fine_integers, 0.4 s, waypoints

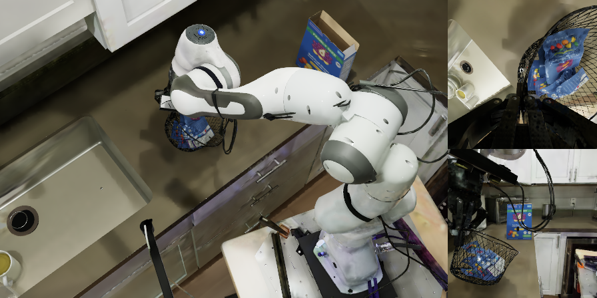R 453 361 197, 2 27 -96, -35 -90 -26, 3. Camera -312 486 1575, 40 -15 -90, -34 -94 0
45298,36076,19672,-28196,5153,452,329

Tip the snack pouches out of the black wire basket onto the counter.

50108,31387,19431,-24973,3177,-513,47
